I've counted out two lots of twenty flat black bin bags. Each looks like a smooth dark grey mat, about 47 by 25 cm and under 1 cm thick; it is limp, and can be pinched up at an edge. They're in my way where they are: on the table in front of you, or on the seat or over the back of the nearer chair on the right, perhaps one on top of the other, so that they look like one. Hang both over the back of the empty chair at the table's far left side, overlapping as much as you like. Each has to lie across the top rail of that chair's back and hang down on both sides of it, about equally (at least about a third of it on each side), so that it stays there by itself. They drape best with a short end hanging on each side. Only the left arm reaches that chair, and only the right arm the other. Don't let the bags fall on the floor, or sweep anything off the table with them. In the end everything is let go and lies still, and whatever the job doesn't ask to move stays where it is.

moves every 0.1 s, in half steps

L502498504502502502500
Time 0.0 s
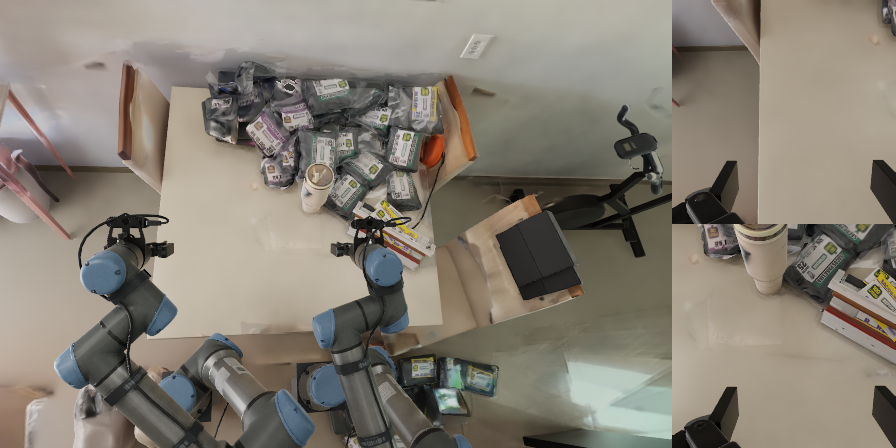C566 R564771346496588548600500507087 L425768337497587550600500506088

L509494512504508506500
L519488527511518514500
L532480539517528519500
L544474550523538527500
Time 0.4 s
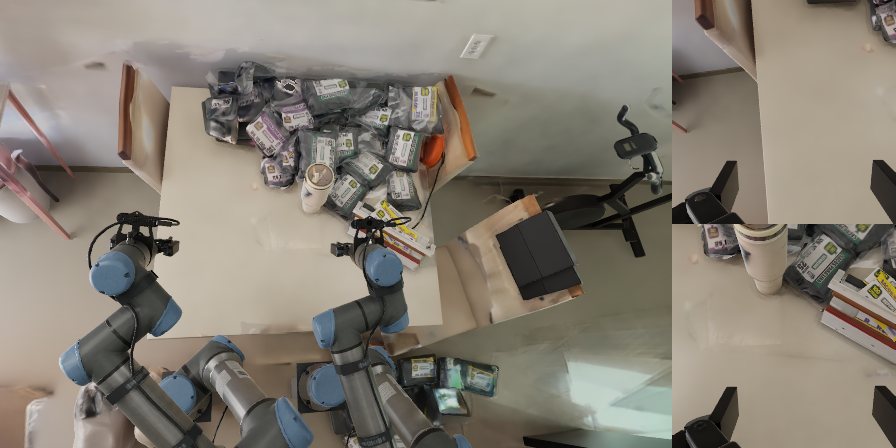C566 R564771346496588548600500507087 L429765342496582557599509494088

L559464555527546531500
L577458559532552537500
L595450554536556540500
L610444547542558544500
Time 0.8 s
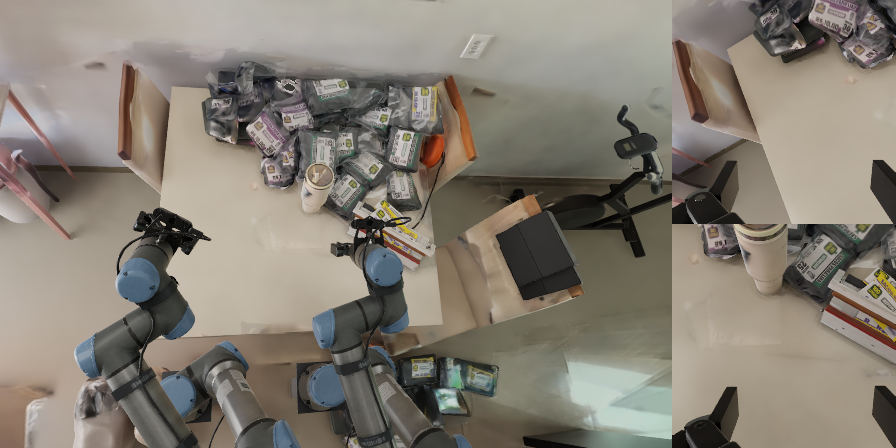C566 R564771346496588548600500507087 L444757352499568574587537467088

L626438536546560546500
L637434522548560546500
L648432503550560548500
L651432483552558546500
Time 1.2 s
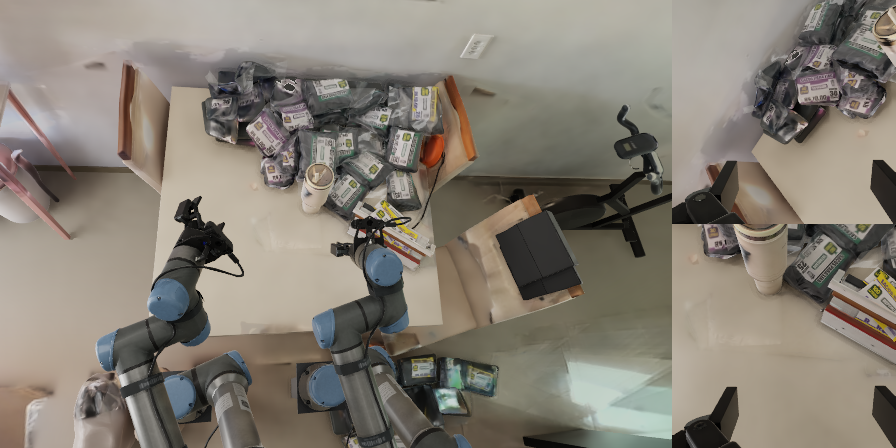C566 R564771346496588548600500507087 L466747356512547588560567456088

L653436465554556546500
L648438447554552542500
L639444436552548540500
L627450424550542534500
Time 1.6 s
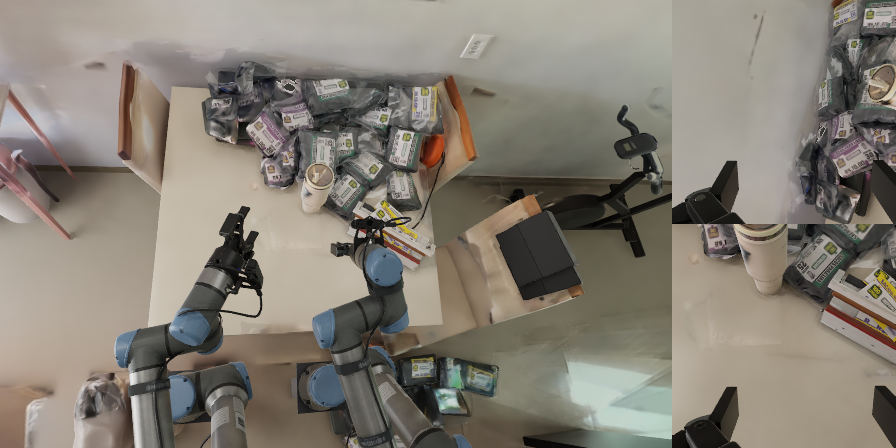C566 R564771346496588548600500507087 L496734346536519591520594472088

L611458421547538530500
L593466424541532524500
L571474433535524518500
L552482448525518513500
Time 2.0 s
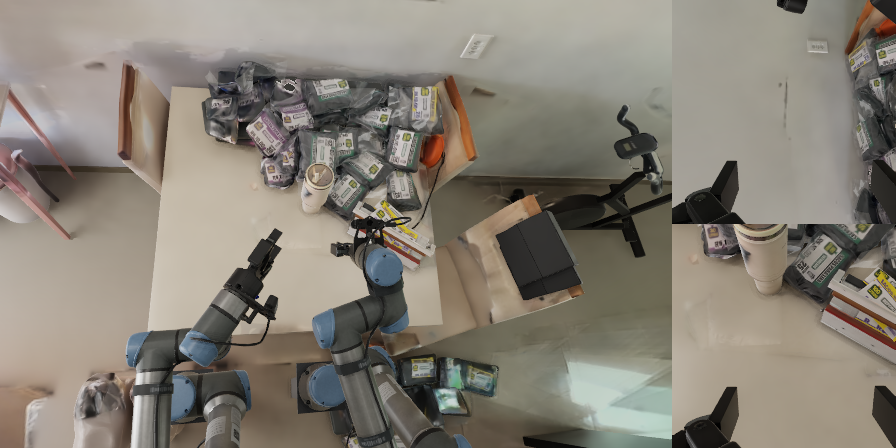C566 R564771346496588548600500507087 L512728333551503586503600495088

L531488467516510507500
L513494485506504504500
L504498496
hold
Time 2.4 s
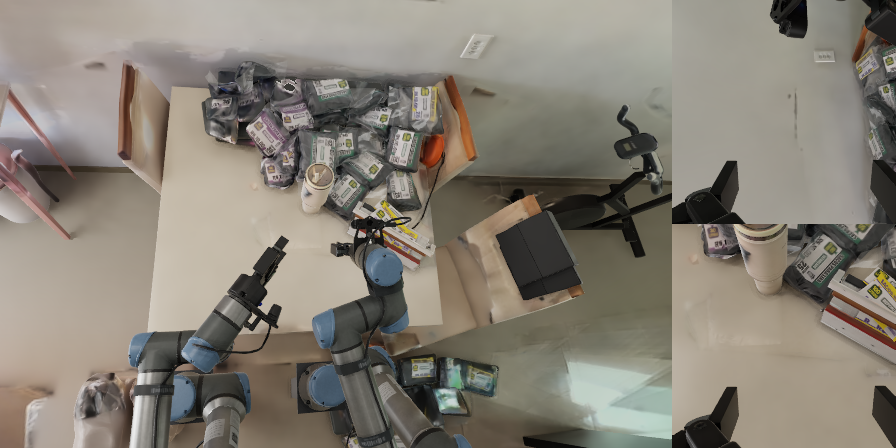C566 R564771346496588548600500507087 L515727330554500584500600500088

hold
hold
L500500500500502500461
L500500500500502500461
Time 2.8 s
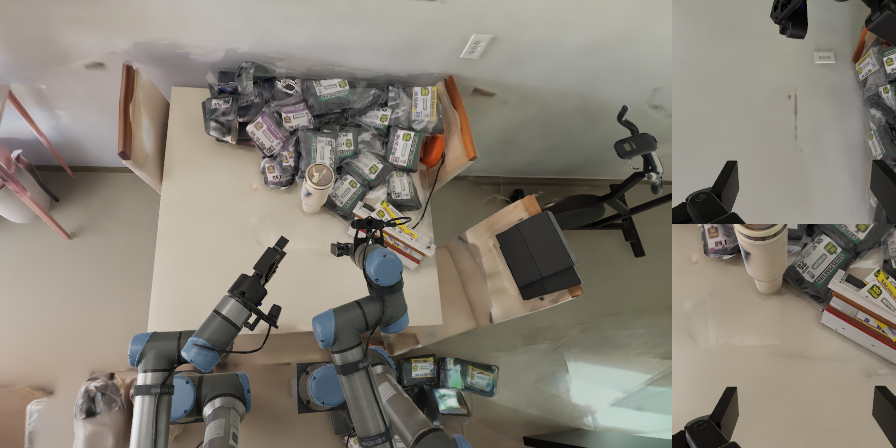C566 R564771346496588548600500507087 L515727330554500584500600500080

L500500500500500500461
L502500498500500500476
L500500500500500500490
hold
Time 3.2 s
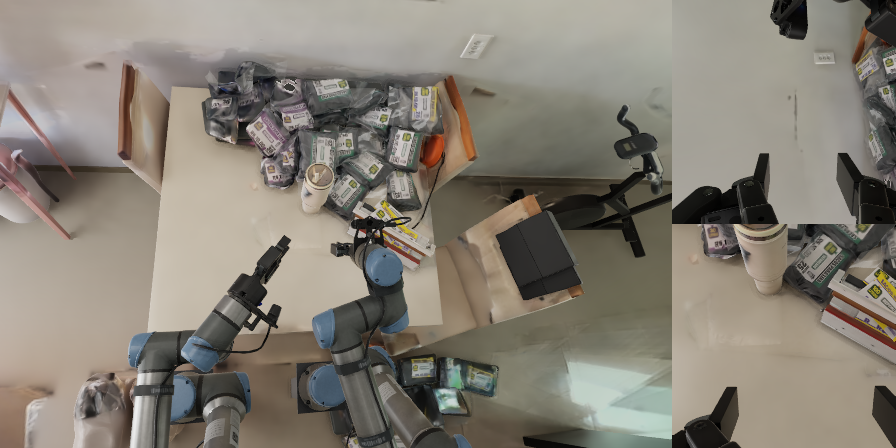C566 R564771346496588548600500507087 L515727330554500584500600500048

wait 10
R502500506
R511502520502500496500
R526504541506498492500
R545508564507496488500
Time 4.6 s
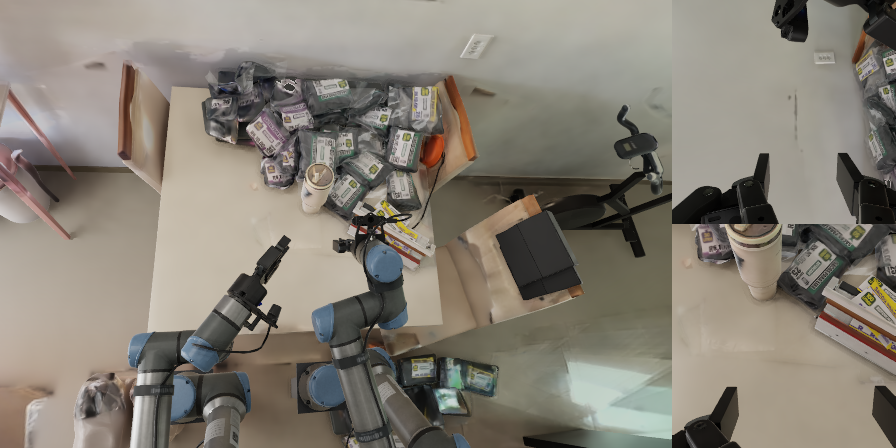C566 R567771351499587550600497508087 L515727330554500584500600500048

R566514581507496484500
R586520594507496480500
R613526601509496476500
R639536602509496472500
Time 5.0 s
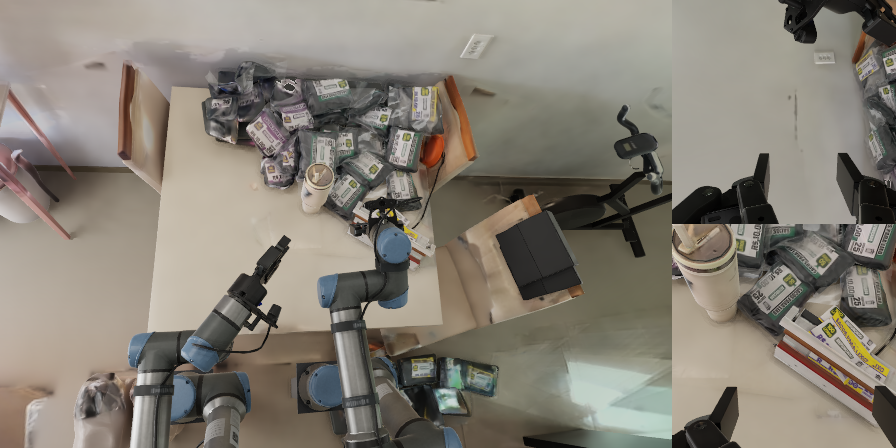C566 R584775368509584554598483510087 L515727330554500584500600500048

R664544595509496470500
R686554584504496466500
R709564565502498464500
R724572544498500460500
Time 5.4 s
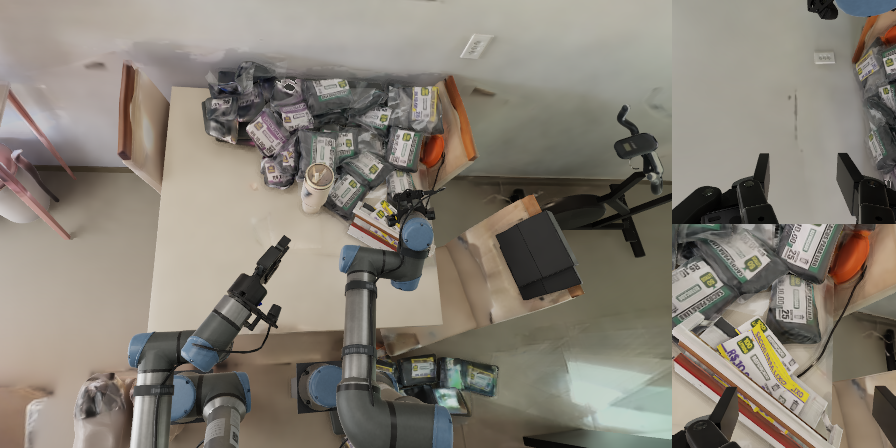C566 R619786382526578557592462511087 L515727330554500584500600500048

R735578517496500460500
R736584491492500460500
R733586465490500462500
R720586444488502464500
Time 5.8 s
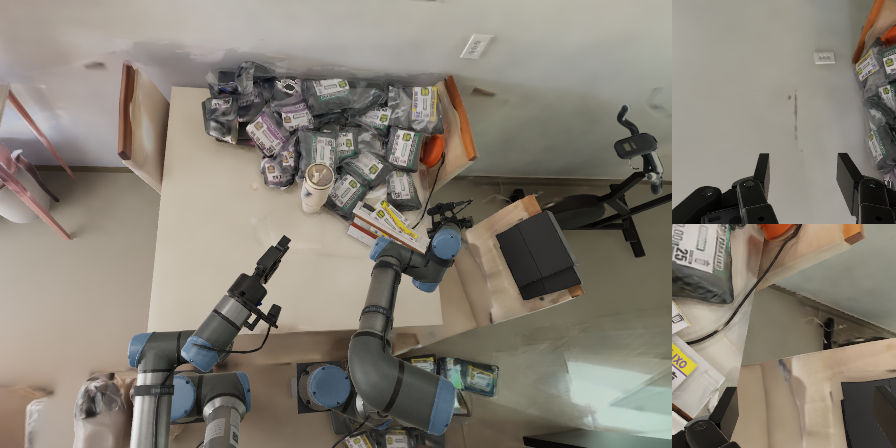C566 R662801380545572553580441513087 L515727330554500584500600500048

R701584429486504467500
R677578420487504471500
R649568419487504475500
R619556427487502481500
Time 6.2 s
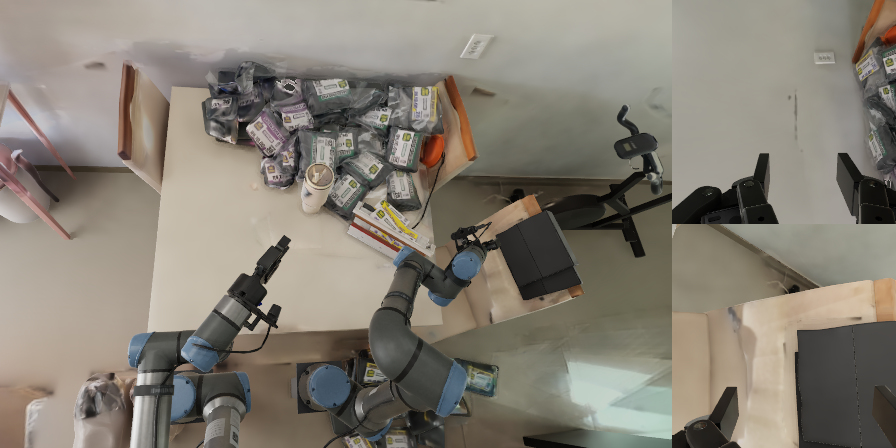C566 R691814367557567547569429516087 L515727330554500584500600500048

R585542442489502486500
R550526462494502492500
R521512483
R506502496
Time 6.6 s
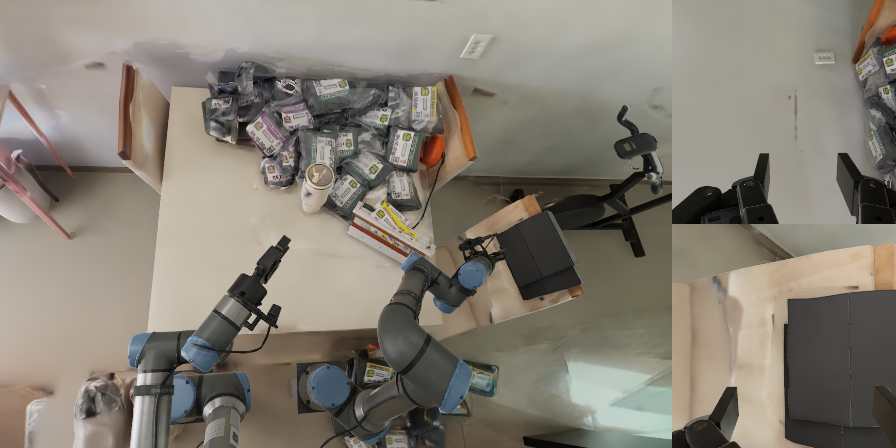C566 R703819359562565543564426519087 L515727330554500584500600500048

hold
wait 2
R506504504500496500500
R519516513498490498500
R539530526498482496500
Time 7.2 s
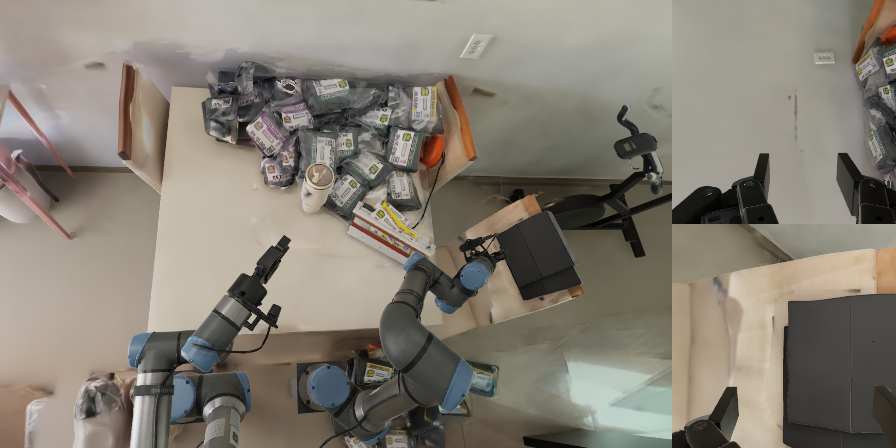C566 R705821361561565545563426522087 L515727330554500584500600500048

R558546535496472494500
R574558539496464494500
R586572536496458490500
R595582528495454486500
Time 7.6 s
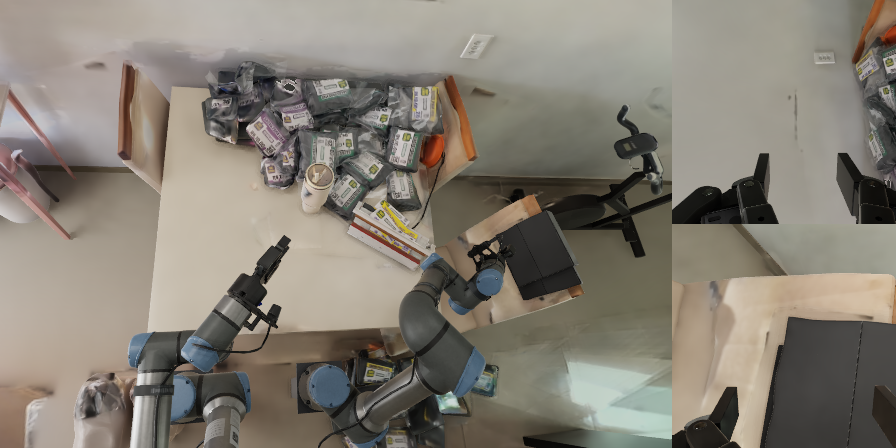C566 R719832367552564557552424538087 L515727330554500584500600500048

R597590516497452480500
R594594504499452478500
R588596490503454476500
R577592478503458474500
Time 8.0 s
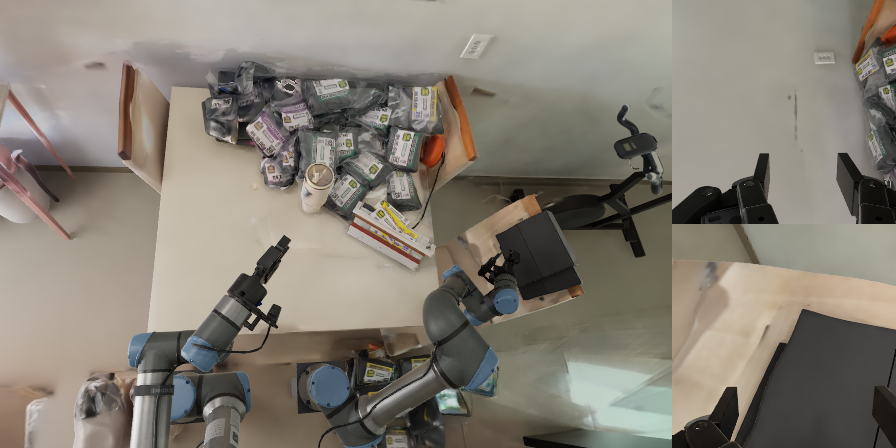C566 R736849368541557571527418550087 L515727330554500584500600500048

R565586471505462474500
R549574470503470476500
R535558472503476482500
R519534481501486488500
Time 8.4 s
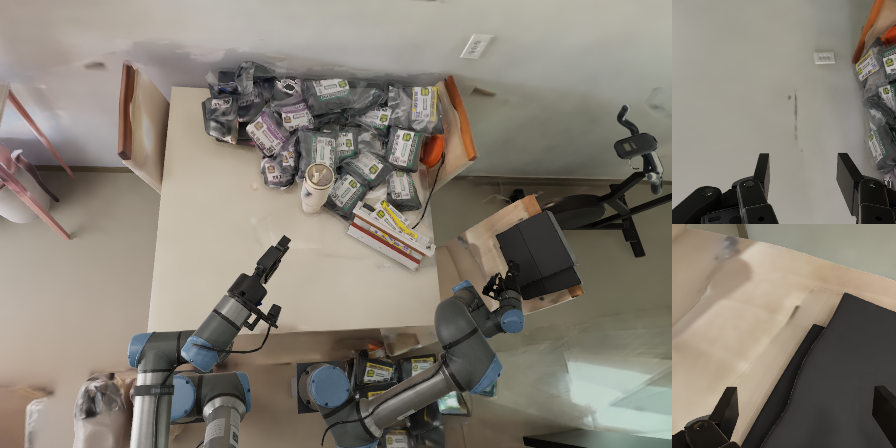C566 R744862362535550579506414551087 L515727330554500584500600500048

R508516492502494496500
R502504498
hold
hold
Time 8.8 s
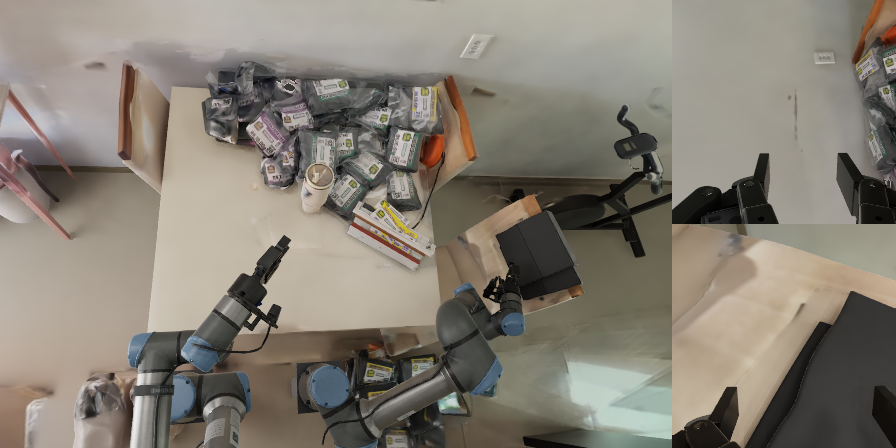C566 R745863362534549580504414551087 L515727330554500584500600500048

hold
R500502502500500500460
R502502502500500500460
R502502504500500500460
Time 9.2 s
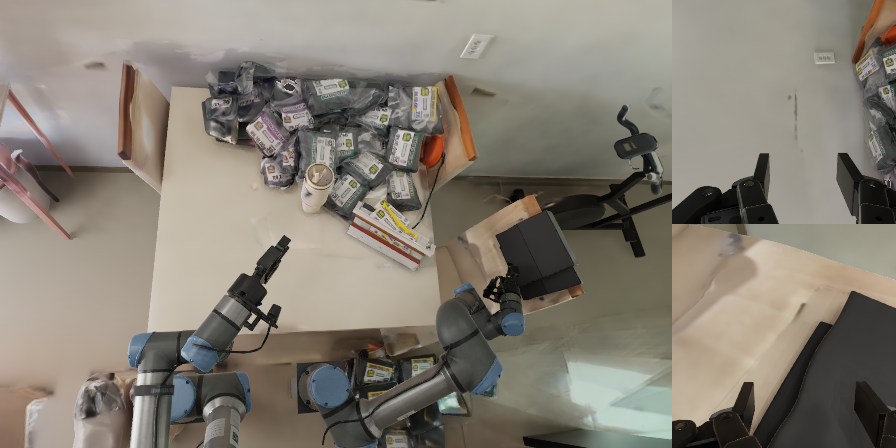C566 R745863362534549580504414551060 L515727330554500584500600500048

R504502504500500500476
R502504504500500500492
R502504506
R502504506
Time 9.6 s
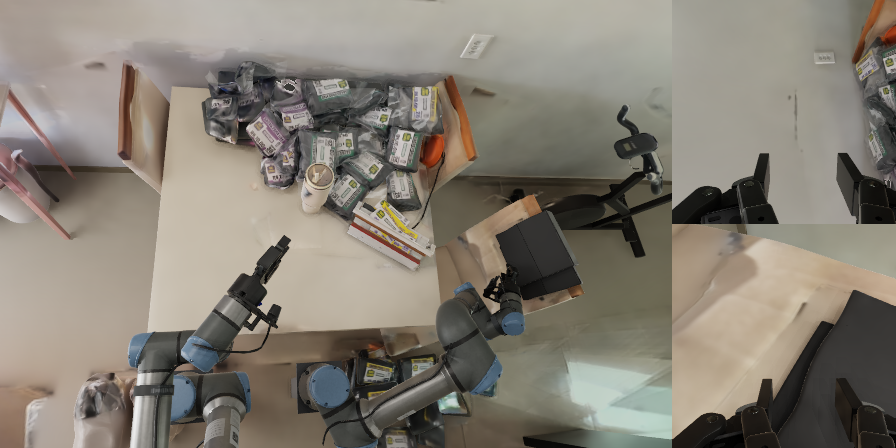C566 R746863362534549580504414551044 L515727330554500584500600500048

R504502506
R504504504
R502504504
R502502504
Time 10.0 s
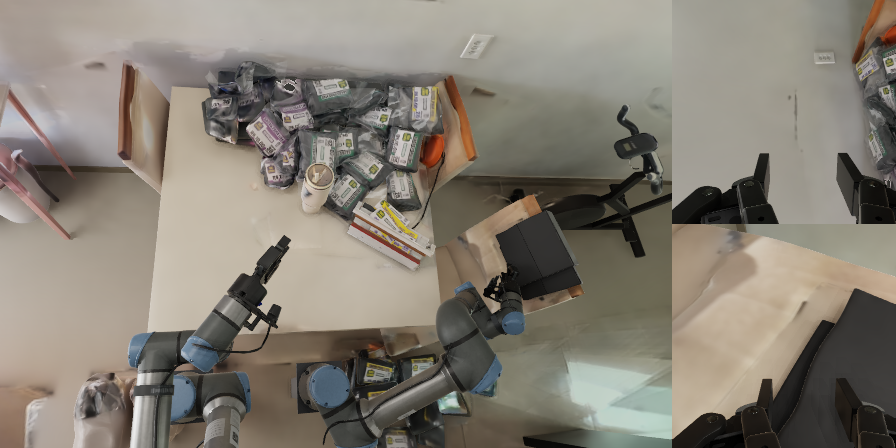C566 R746864363534549580504414551044 L515727330554500584500600500048

R502502504
R502502504
R502504504
R504502504
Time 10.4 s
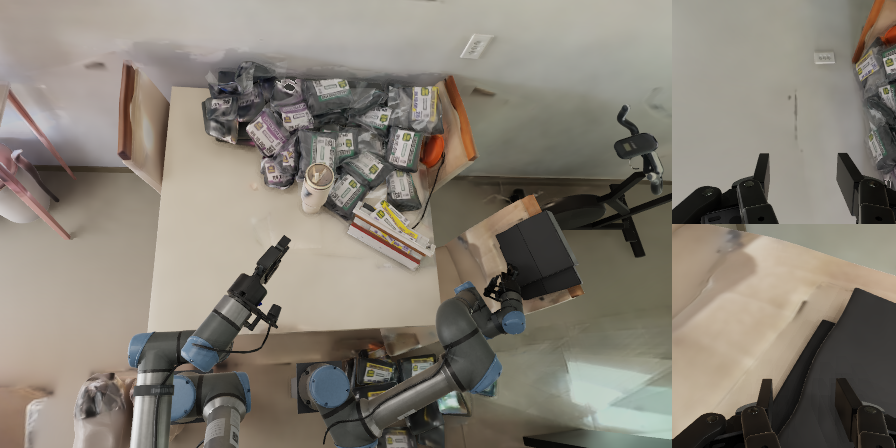C566 R747864363534549580504414551044 L515727330554500584500600500048

R504502504
R504502504
R504504504
R504504504
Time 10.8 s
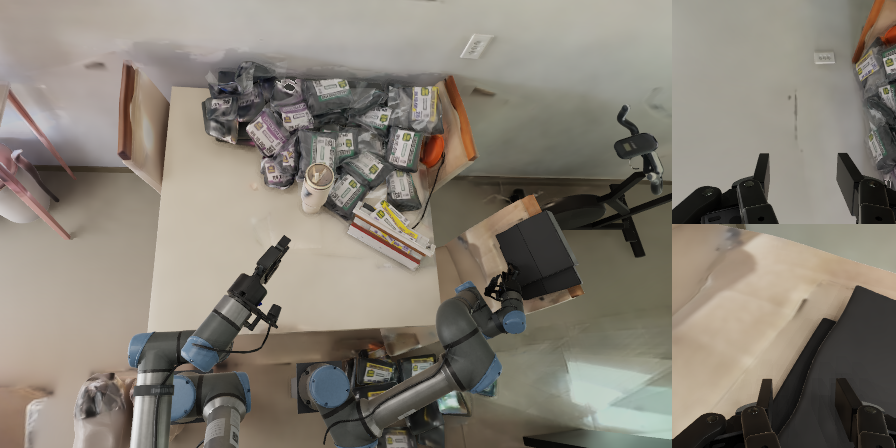C566 R748865364534549580504414551044 L515727330554500584500600500048

R502502504
R502502504
R504502504
R504502504
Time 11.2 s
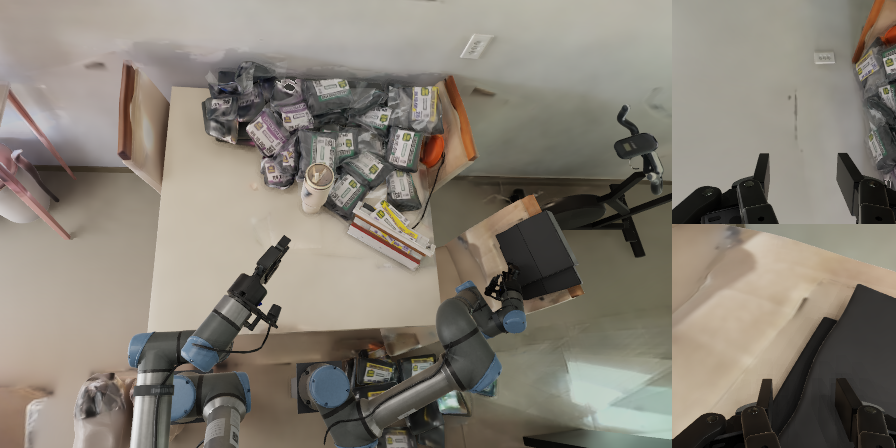C566 R749865365534549580504414551044 L515727330554500584500600500048

R504502502
R504502502
R506502502
R506502502
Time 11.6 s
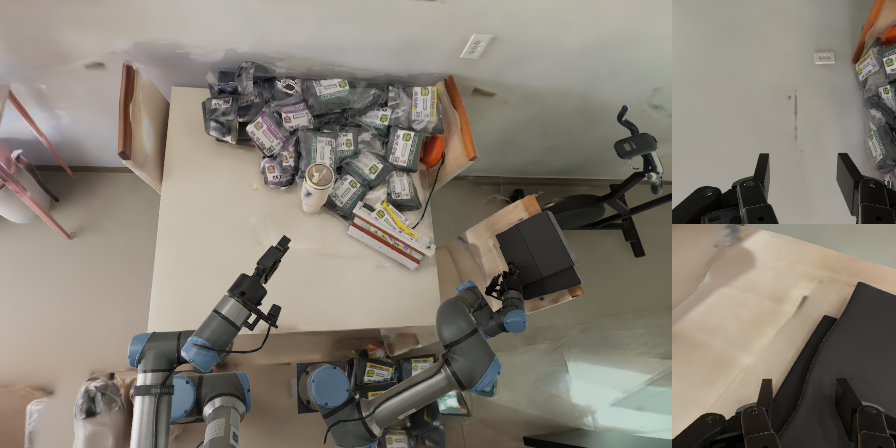C566 R749865365534549580504414551044 L515727330554500584500600500048

R506502502
R504502502
R504500502
R504502502
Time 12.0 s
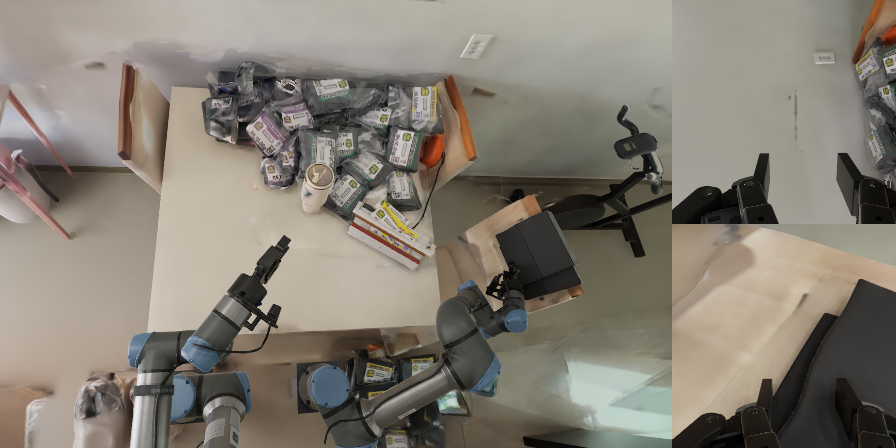C566 R750865365534549580504414551044 L515727330554500584500600500048

R504500500
R504502500
R504500500
R506500502
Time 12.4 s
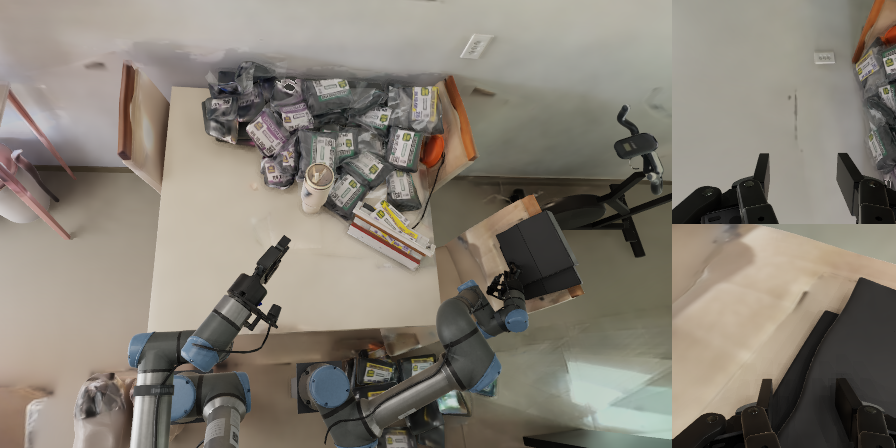C566 R751865365534549580504414551044 L515727330554500584500600500048

R506502502
R506502502
R504502502
R504502502
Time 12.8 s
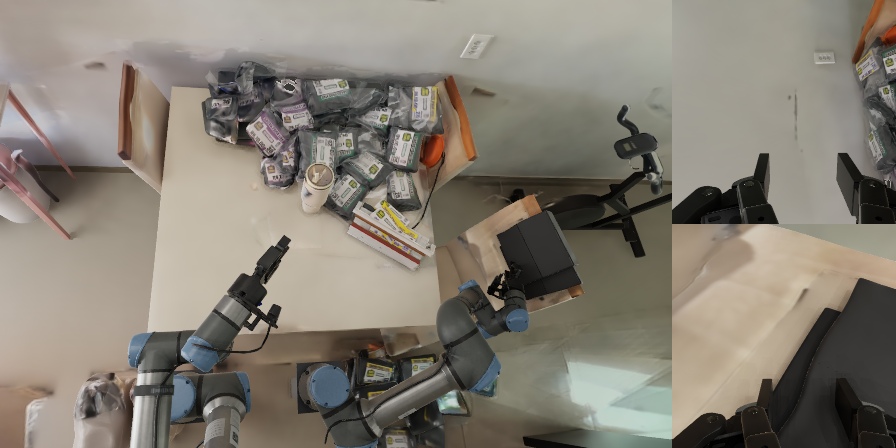C566 R752866366534549580504414551044 L515727330554500584500600500048

R506502502
R506502502
R500500500
R500500500
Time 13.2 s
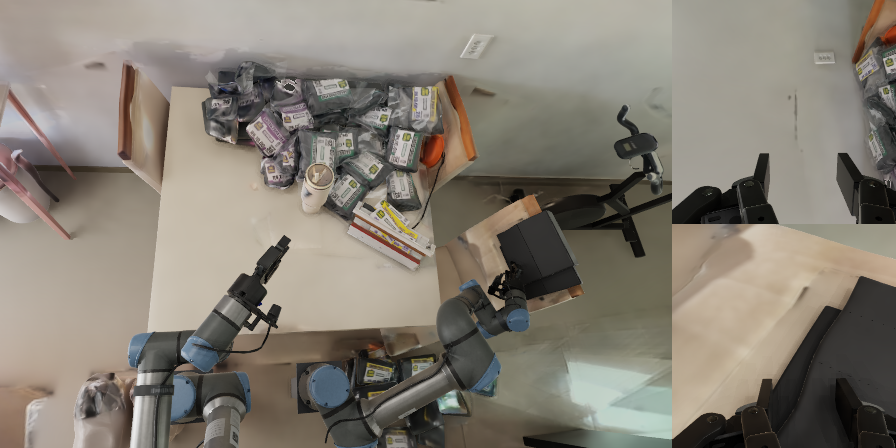C566 R752866366534549580504414551044 L515727330554500584500600500048

hold
hold
R502498500500500500460
R502498500500500500460
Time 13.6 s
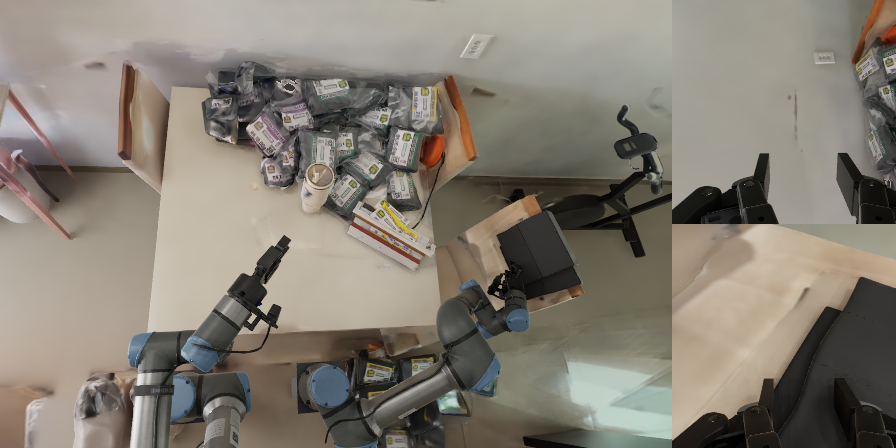C566 R752866366534549580504414551034 L515727330554500584500600500048

R502498500500500500460
R500502498500500500475
R500498500500500498482
R500498500500500498482
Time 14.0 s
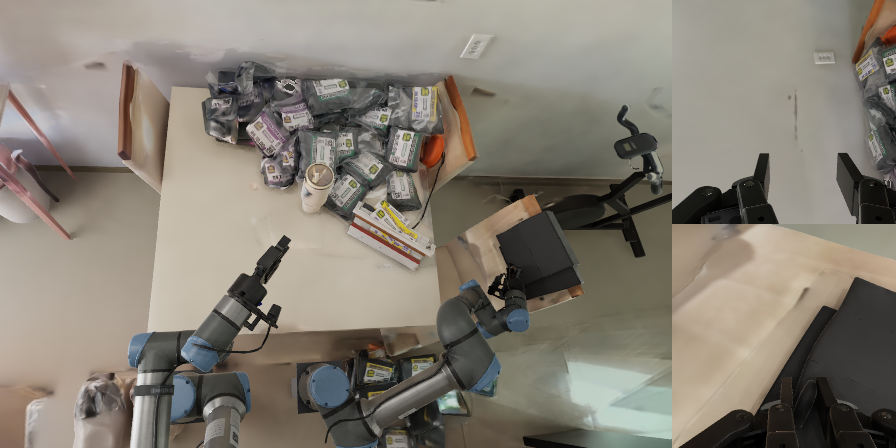C566 R752866366534549580505414551018 L515727330554500584500600500048

R502498500500500500482
hold
hold
hold
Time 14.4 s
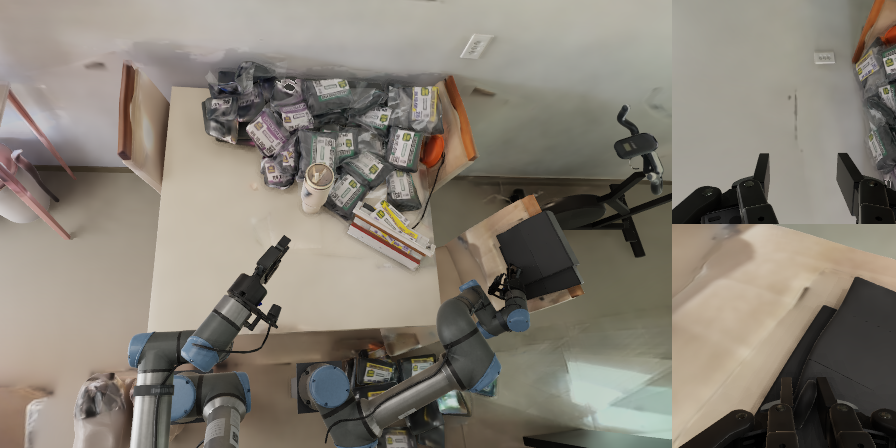C566 R753866366534549580505414551018 L515727330554500584500600500048

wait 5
R482478497510504508490
R466458492521510517490
R453440488529512525490
R455436488529512525484
